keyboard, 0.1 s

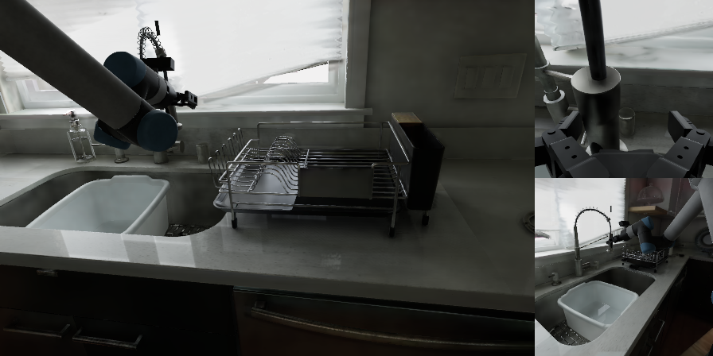R -268 185 969, 10 45 89, 99 0 -12, 85. Camera 660, -2 40 92, 100 6 0

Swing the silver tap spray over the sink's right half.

> a4 s14 x1
